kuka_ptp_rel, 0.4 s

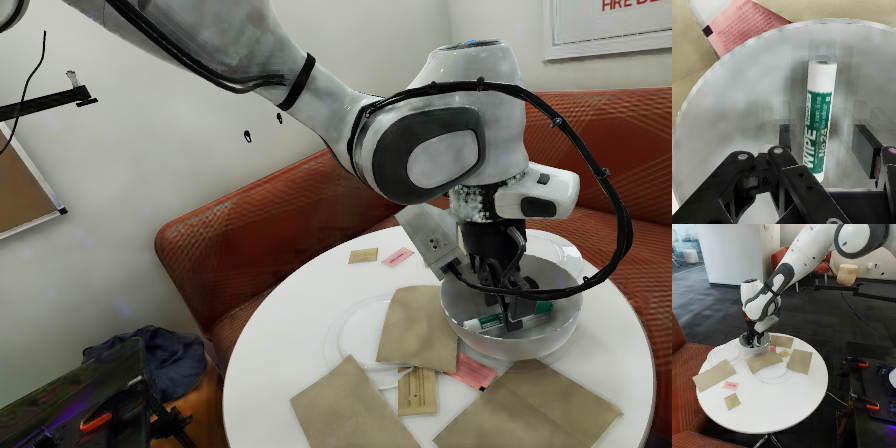R joints -14 52 1 -90 -1 143 9, 673 -153 30, 0 0 -100, 39 92 0, 46. Camera 372 -430 423, 33 83 -45, 83 -48 -29

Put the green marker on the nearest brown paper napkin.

PTP_REL {A1 -0.05, A2 0.08, A3 0.05, A4 0.14, A5 -0.08, A6 -0.04, A7 0.04}
GRIP(46.9)
